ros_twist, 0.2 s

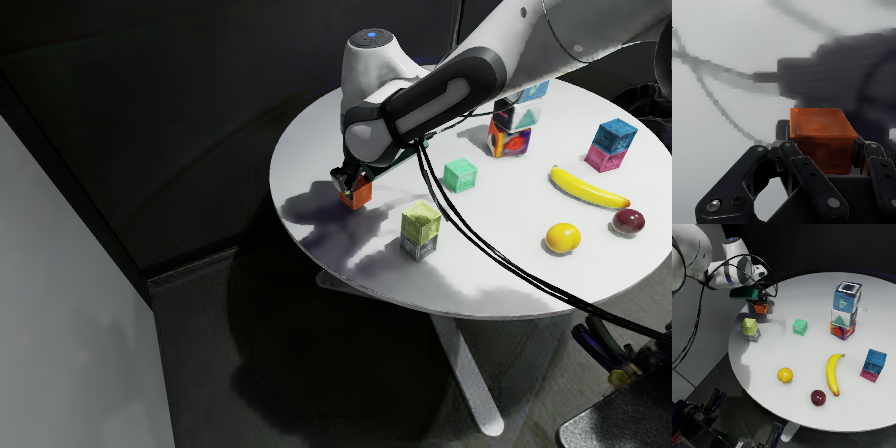R 760 247 67, 15 3 -99, -20 98 0, 48. Camera 152 533 657, 65 -24 -72, -42 -90 -9

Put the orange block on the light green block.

twist: {linear: {x: -0.004, y: -0.002, z: -0.007}, angular: {x: 0.00, y: 0.00, z: 0.00}}
gripper: {position: 0.009}
